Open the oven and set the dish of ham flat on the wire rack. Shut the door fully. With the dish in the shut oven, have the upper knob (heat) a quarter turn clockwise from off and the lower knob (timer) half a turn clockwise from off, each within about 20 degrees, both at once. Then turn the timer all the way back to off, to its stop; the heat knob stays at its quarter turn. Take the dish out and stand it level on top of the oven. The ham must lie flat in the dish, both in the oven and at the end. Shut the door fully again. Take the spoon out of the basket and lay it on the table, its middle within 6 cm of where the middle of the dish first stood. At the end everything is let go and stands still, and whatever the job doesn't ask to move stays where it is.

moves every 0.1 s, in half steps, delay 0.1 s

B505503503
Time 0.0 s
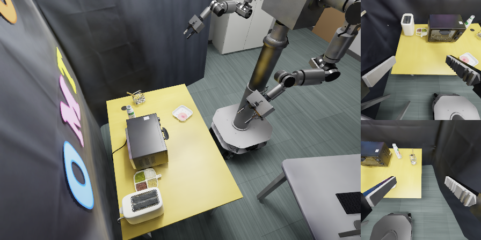C552 R508693621431569476467500594078e616656666 L586708419431567473465503594078e700659457 E500554

R504504501 B509505505
R504504501 B513508505
R503506503 B516510506
R502506501 B517511507
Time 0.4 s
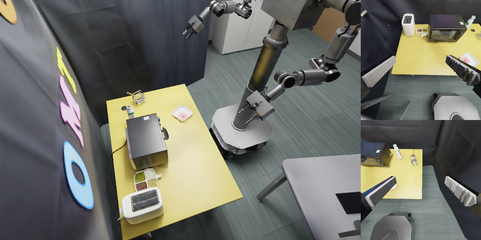C552 R507693618431568475466500594078e615656665 L586708417431567472465503593078e700659456 E500554

R504506501 B517511508
B518511508
B518511508
B518511508
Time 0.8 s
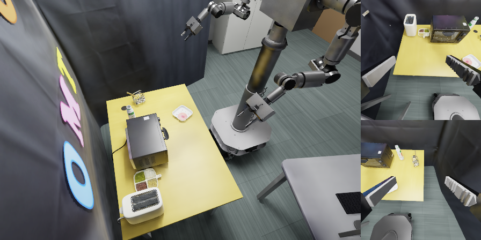C552 R503693612432568475465500594078e610656660 L585708412432567471463503593078e698659452 E500554

B518511508
B517511508
B517511508
B517511508
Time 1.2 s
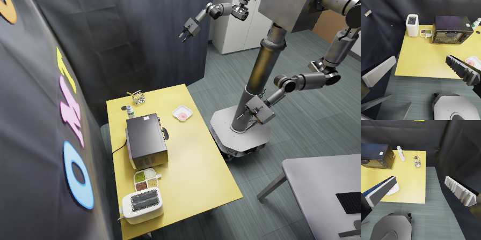C552 R499693606432569474463500593078e606656655 L584708407432567470462503592078e697659449 E500554

B517511508
B518511507
B518511508
B518511508
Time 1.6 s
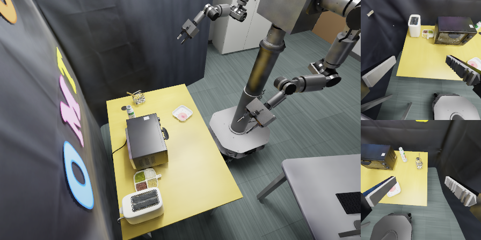C552 R496693599433569473462500593078e601656650 L583708402432567469461503592078e695659445 E500554

B518512508
B518512508
B518512507
B518511507
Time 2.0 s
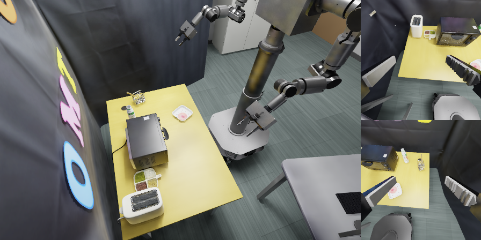C552 R492693593433569472461500592078e597656645 L582708397433567468459503591078e694659442 E500554

B517511508
B517511508
B517511508
B518511508
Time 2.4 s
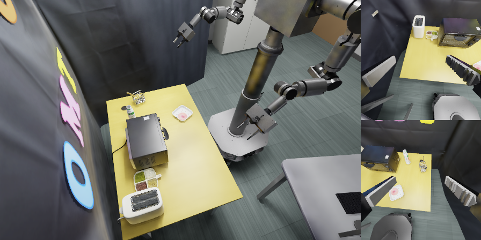C552 R488693586433569471459500591078e593656640 L582708392433567467458503591078e693659438 E500554

B518511508
B518511508
B518511508
B518511508
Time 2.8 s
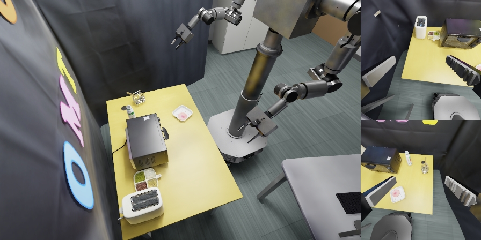C552 R485693580434569470458500591078e588656635 L581708387434567466457503590078e691659435 E500554

B518511508
B517511507
B517511508
B517511508
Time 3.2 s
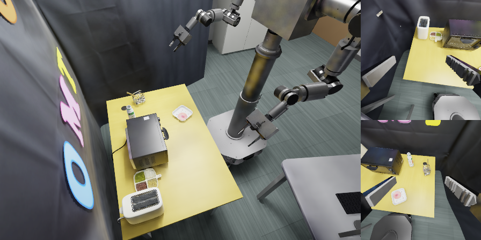C552 R482693573434569469457500590078e584656630 L580708381434567465455503589078e690659431 E500554

B518511508
B518511508
B518511508
B518511508
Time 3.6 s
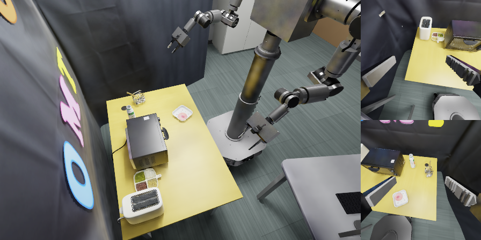C552 R478693567435569468455500589078e580656625 L580708376435567464454503589078e689659428 E500554

B518511507
B518511507
B518511508
B518511508
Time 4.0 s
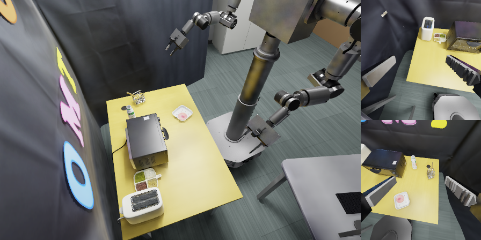C552 R475693560435569467454500589078e576656620 L579708371435567463453503588078e688659424 E500554

B517511508
B517511508
B517511508
B518511508
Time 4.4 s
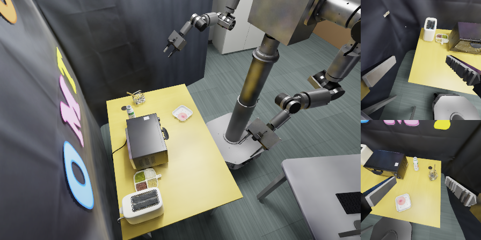C552 R472693554436569466453500588078e573656615 L579708367436567463452503587078e687659421 E500554

B518511508
B518511508
B518511508
B518511507
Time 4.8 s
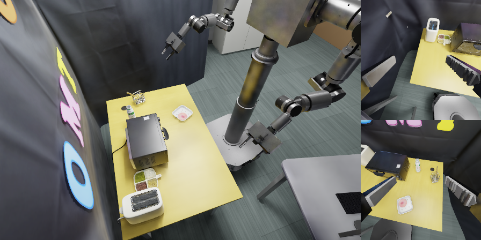C552 R469693546436569465451500587078e568656609 L579708361437567461450503587078e685659417 E500554

B518511508
B518511508
B518511508
B518511508
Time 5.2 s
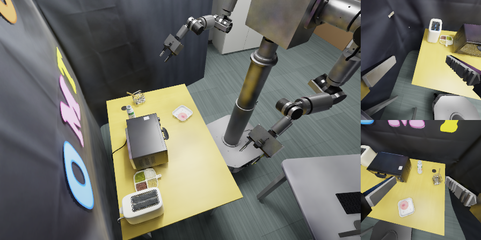C552 R466693540437569464450500587078e564656604 L579708356437567461449503586078e684659413 E500554

B518511508
B517511507
B517511507
B517511508
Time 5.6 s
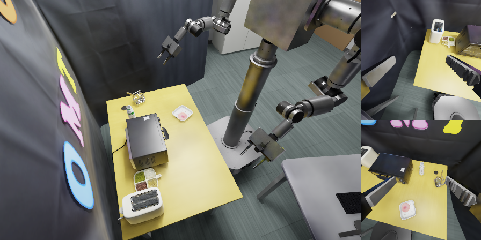C552 R463693533437569463449500586078e561656599 L579708350438567460448503585078e684659409 E500554

B518511508
B518511508
B518511508
B518511508
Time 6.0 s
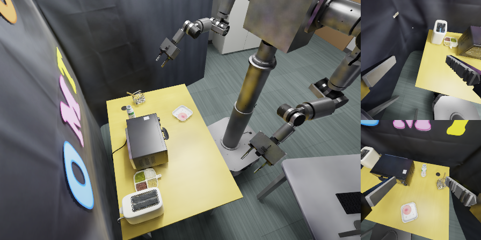C552 R461693526438569462448500585078e557656593 L579708345438567459446503584078e683659406 E500554

B518511508
B518511508
B518511508
B518511507
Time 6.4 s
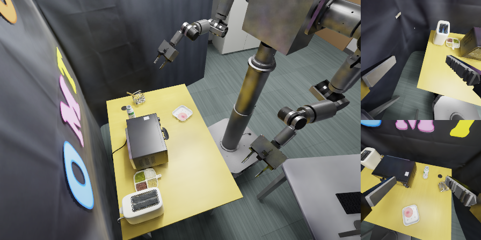C552 R458693519438569461446500584078e554656588 L579708340439567458445503584078e682659402 E500554

B518511507
B518511508
B518511508
B518511508
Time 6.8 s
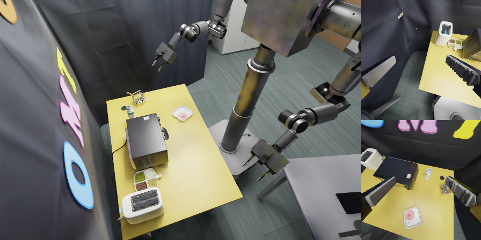C552 R456693512439569460445500584078e550656582 L579708335439567457444503583078e681659398 E500554

B518511508
B518511508
B518511508
B518511508
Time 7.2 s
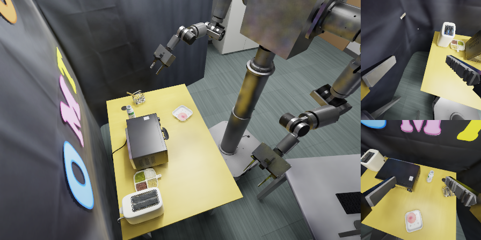C552 R453693505440569459444500583078e547656576 L579708329440567456443503582078e680659395 E500554

B518511508
B518511508
B517511508
B517511507
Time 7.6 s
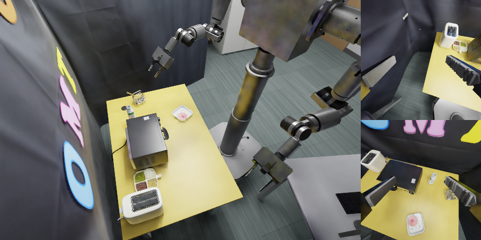C552 R451693498440569459443500582078e543656570 L579708324441567455441503581078e680659391 E500554

B517511508
B518511508
B518511508
B518511508
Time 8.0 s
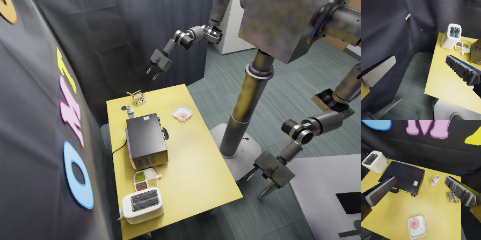C552 R449693491441569458442500581078e540656565 L580708319441567454440503580078e679659387 E500554

B518510508
B518510508
B518510507
B518511507
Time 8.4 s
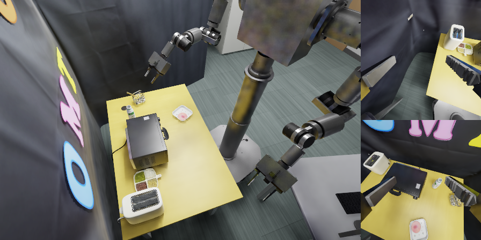C552 R447693483441569457440500580078e537656559 L580708314442567453439503579078e678659383 E500554

B518511508
B518511508
B518511508
B518511508
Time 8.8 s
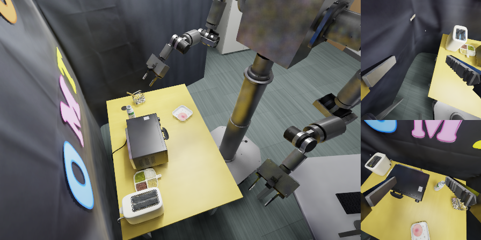C552 R445693476442569456439500579078e534656553 L581708309443567453438503578078e678659380 E500554

B518511508
B518511508
B518511508
B518511508
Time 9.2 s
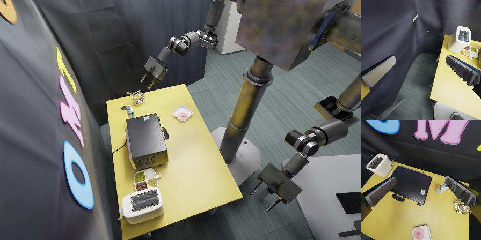C552 R443693469443569455438500579078e531656547 L581708303444567452437503578078e677659376 E500554

B518511508
B518510508
B518510508
B518510507
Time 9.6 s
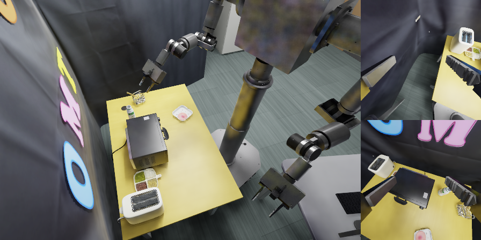C552 R441693462443569454437500578078e528656541 L582708298444567451436503577078e677659372 E500554

B514508505
B509506503
B505503502
hold
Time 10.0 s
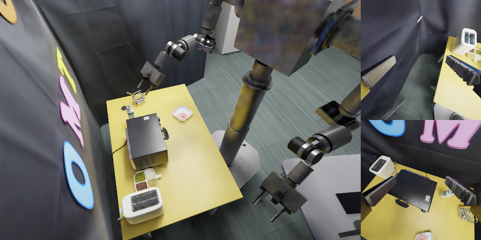C552 R440693457444569454436500577078e526656537 L582708294445567450435503576078e677659369 E500554

hold
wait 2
R513490497493518487500
R525480497485534475500
R540470492478550464490e516498446
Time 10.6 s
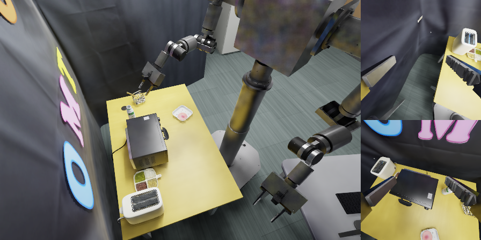C552 R442692457445571456444507582078e527656533 L582708294445567450435503576078e677659369 E500554

R550466492475564454490e511494432
R553462492474564453489
R554462490472566452491
R554462490472566452489
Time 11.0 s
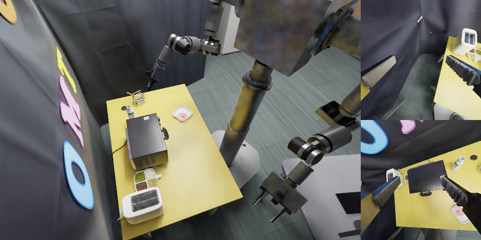C552 R453685455453581466494536593064e530655519 L582708294445567450435503576078e677659369 E500554

R556460489472566452491e491478444
R556462489471566450489e484478456
R553462492472564452491
R554462490473564454490
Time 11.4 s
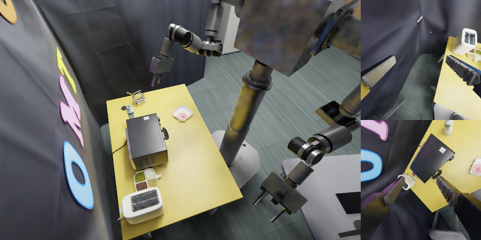C552 R462678454466589469547545576050e530651506 L582708294445567450435503576078e677659369 E500554

R553462489473562454491
R540470492478548464493e482492493
R528478494485534475495
R514490499493516487500
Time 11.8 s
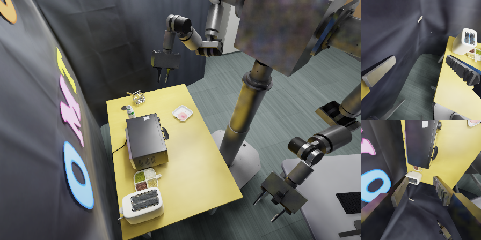C552 R473670452481591462589533533039e530647499 L582708294445567450435503576078e677659369 E500554

R504496498
hold
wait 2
R500514500e500514500 L500514500e500514500
R500528500e500528500 L500528500e500528500
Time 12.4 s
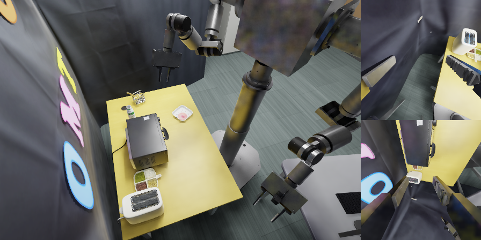C552 R474670452482591461591530528038e529647498 L582708294445567450435503576078e677659369 E500554

R500536500e500536500 L500536500e500536500
R500536500e500536500 L500534500e500536500
R500536500e500536500 L500534500e500536500
R500536500e500536500 L500536500e500536500
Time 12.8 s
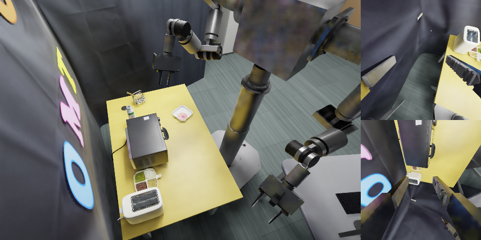C552 R474676452482591461591530529038e529654498 L582715294445567450435503576078e677665369 E500554

R500536500e500536500 L500536500e500534500
R500536500e500536500 L500536500e500534500
R500536500e500536500 L500536500e500536500
R500536500e500536500 L500536500e500536500
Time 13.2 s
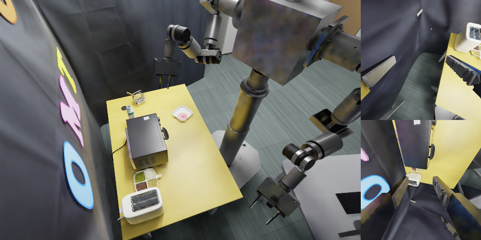C552 R474683452482591461591530529038e529660498 L582721294445567450435503576078e677672369 E500554

R500534500e500534500 L500534500e500536500
R500534500e500534500 L500534500e500534500
R500536500e500536500 L500536500e500536500
R500536500e500536500 L501536498e500536500
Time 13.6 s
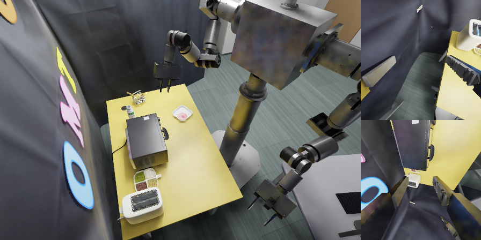C552 R474690452483591461591530529038e529667498 L582728294445567450435503576078e677679369 E500554

R500536500e500536500 L500536500e500536500
R500536500e500536500 L500536500e500536500
R500536500e500536500 L500536500e500536500
R500536500e500536500 L500536500e500536500
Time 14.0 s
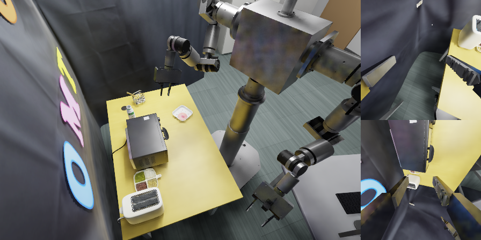C552 R474697452483591461591530529038e529675498 L582735294445567450435503576078e677686369 E500554

R500536500e500534500 L500536500e500534500
R500534500e500534500 L500536500e500534500
R500534500e500536500 L500534500e500536500
R500536500e500536500 L500536500e500536500
